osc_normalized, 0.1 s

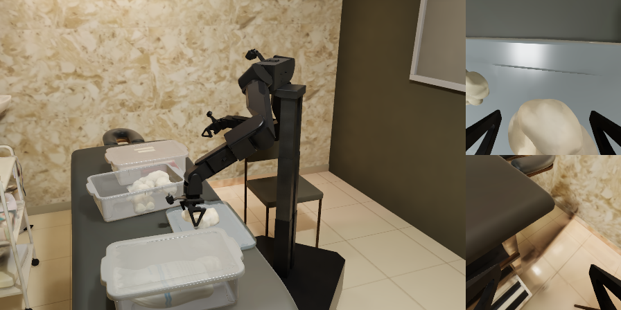R 612 -272 90, 85 -9 -51, -1 -99 16, 99. L 184 683 45, -6 22 -97, 71 -68 -20, 99. Base. Camera -551 1941 845, 38 -86 -34, -91 -41 0

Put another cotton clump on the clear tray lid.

[0.000, 0.000, 0.000, 0.000, 0.000, 0.000, -0.98, 0.048, -0.007, 0.014, -0.016, -0.044, 0.012, -1.00, 0.000, 0.000, 0.000]
